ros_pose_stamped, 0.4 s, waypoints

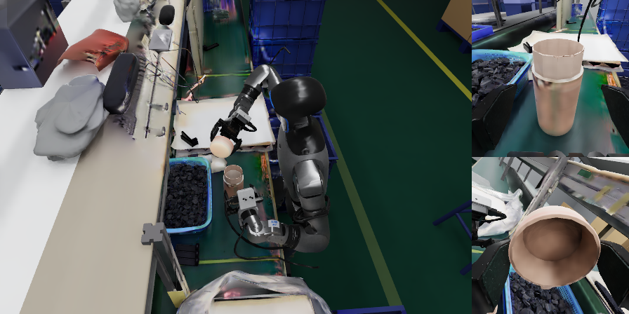R 234 -18 266, 34 94 5, 77 -31 56, 70. L 188 55 131, 23 -97 -10, -97 -23 0, 82. Camera 227 626 939, -4 -66 -75, -100 6 0
right_pose: {position: {x: 0.2341, y: -0.0184, z: 0.2665}, orientation: {x: -0.424, y: -0.542, z: -0.691, w: 0.224}}
right_gripper: {position: 0.0700}
left_pose: {position: {x: 0.1875, y: 0.0552, z: 0.1314}, orientation: {x: 0.583, y: -0.460, z: 0.526, w: 0.415}}
left_gripper: {position: 0.0818}

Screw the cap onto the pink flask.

right_pose: {position: {x: 0.2337, y: -0.0159, z: 0.2729}, orientation: {x: -0.409, y: -0.546, z: -0.696, w: 0.224}}
right_gripper: {position: 0.0300}
left_pose: {position: {x: 0.1875, y: 0.0552, z: 0.1313}, orientation: {x: 0.583, y: -0.460, z: 0.526, w: 0.415}}
